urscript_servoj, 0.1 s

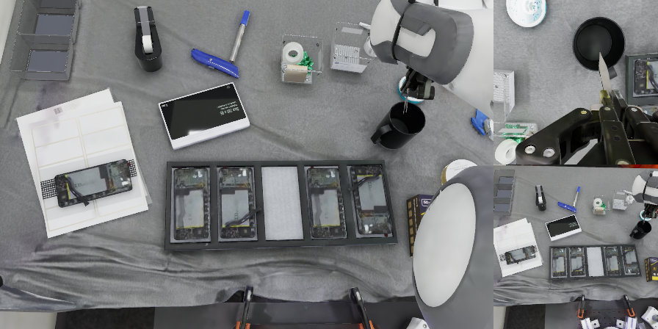R joints -7 16 -10 -117 -3 134 -101, 570 -183 220, 1 -9 -100, -100 8 -1, 8. Camera 154 182 899, 35 -7 -93, -1 -100 7
servoj([-0.1215, 0.2780, -0.1704, -2.0432, -0.0492, 2.3451, -1.7669])
rq_move(233)

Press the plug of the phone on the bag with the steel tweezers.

servoj([-0.1453, 0.2761, -0.1638, -2.0093, -0.0130, 2.2921, -1.8365])
rq_move(255)
